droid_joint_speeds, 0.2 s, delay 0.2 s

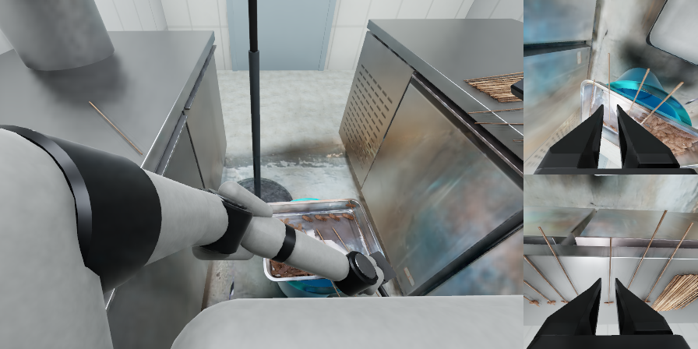R joints -97 70 -88 -70 -3 -9 -79, 443 -510 854, 1 -26 -96, 100 1 1, 21. L joints -38 -12 -108 -70 -39 30 -37, 314 -232 444, 24 -33 -91, -29 87 -39, 19. Torso joints 373. Base. Camera 68 59 1094, 70 -1 -71, -1 -100 0

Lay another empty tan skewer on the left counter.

[0.00, 0.00, 0.01, 0.01, 0.01, 0.00, 0.00, 0.76, 0.00, -0.01, 0.00, 0.01, 0.00, -0.01, 0.00, 0.77, 0.000, 0.000, 0.000, 0.00]
